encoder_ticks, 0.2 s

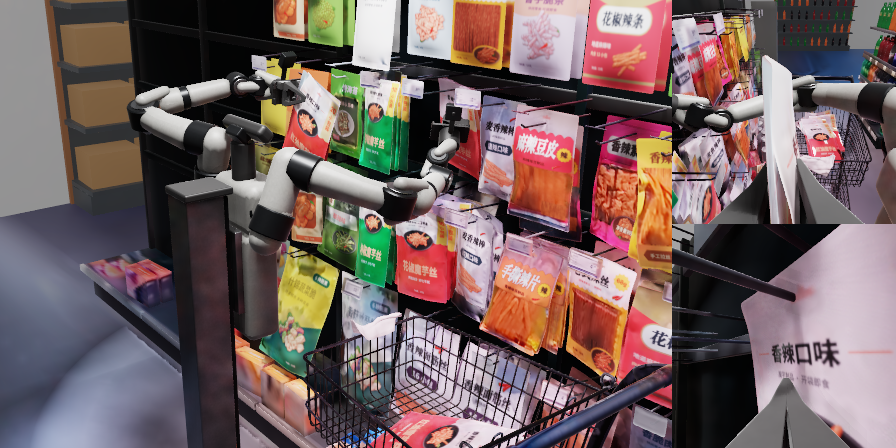R joints -64 47 -53 -92 90 -36 -19, 643 -94 1337, 58 57 58, 74 -67 -7, 0. L joints -95 107 -62 -126 102 10 -77, 302 120 1375, 3 -100 -6, -100 -3 0, 13. Torso joints 599. Base. Camera -882 -1586 1768, 57 75 -34, 80 -60 0
1321,2577,1445,997,3068,1641,1837,0,965,3260,1339,618,3212,2166,1176,13,599,0,0,2048

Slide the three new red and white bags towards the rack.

1322,2581,1444,996,3076,1652,1843,0,965,3260,1339,618,3212,2166,1176,0,599,0,0,2048
